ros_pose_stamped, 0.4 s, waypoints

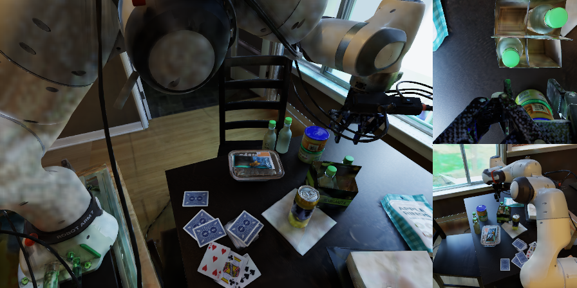R 732 -189 215, 1 -4 -100, -73 68 -3, 46. Camera 161 -405 629, 38 66 -65, 85 -52 -3
pose: {position: {x: 0.7317, y: -0.1888, z: 0.2148}, orientation: {x: 0.397, y: -0.918, z: 0.021, w: 0.005}}
gripper: {position: 0.0455}

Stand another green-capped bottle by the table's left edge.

pose: {position: {x: 0.7338, y: -0.2196, z: 0.1871}, orientation: {x: 0.407, y: -0.914, z: -0.004, w: 0.000}}
